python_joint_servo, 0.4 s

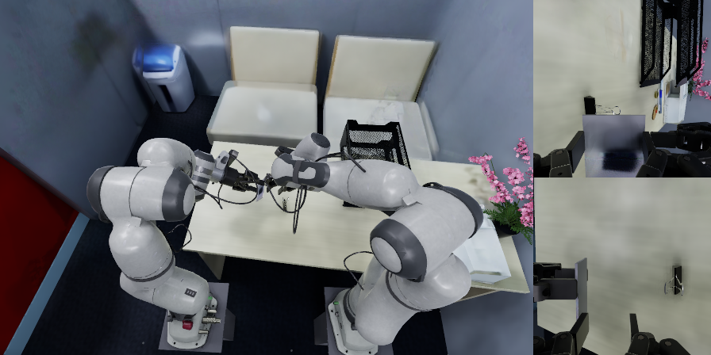R joints 66 -5 -35 -143 34 146 3, 408 5 180, 0 40 -92, 0 -92 -40, 46. L joints -15 10 10 -140 -77 116 54, 440 68 150, -2 -87 -50, -1 -50 87, 64. Camera -145 -3 1163, 53 4 -85, 4 -100 -2
right.servo_j([1.158, -0.087, -0.614, -2.490, 0.586, 2.555, 0.051])
right.gripper.move(0.046)
left.servo_j([-0.262, 0.167, 0.182, -2.442, -1.340, 2.024, 0.941])
left.gripper.move(0.064)

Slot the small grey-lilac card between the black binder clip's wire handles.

right.servo_j([1.176, -0.127, -0.620, -2.513, 0.679, 2.575, -0.002])
left.servo_j([-0.271, 0.186, 0.171, -2.433, -1.361, 2.036, 0.948])
left.gripper.move(0.024)
